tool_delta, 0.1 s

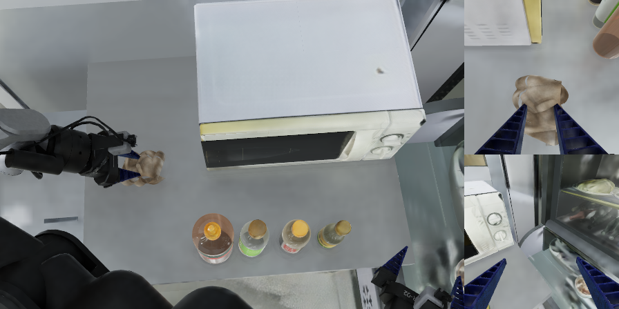R 371 881 79, 52 24 82, 85 -4 -52, 103. L -217 1022 317, 66 74 7, 10 0 -100, 39. Camera 1124, 0 95 32, 100 0 0

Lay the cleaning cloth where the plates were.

L474486483509500490461
